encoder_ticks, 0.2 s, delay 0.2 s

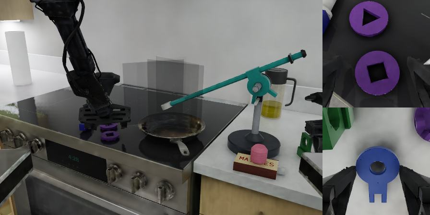R joints -21 42 19 2 28 -21, 350 -427 24, 0 0 -100, -4 -100 0, 51. L joints -20 53 8 -38 -28 22, 552 175 39, 78 4 -63, 5 -100 0, 77. Camera -290 7 397, 94 0 -33, 0 -100 0
1806,2521,2266,2067,2368,1815,51,1821,2654,2144,1614,1726,2302,77

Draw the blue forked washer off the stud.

1797,2532,2254,2069,2368,1809,39,1821,2654,2144,1614,1727,2302,78
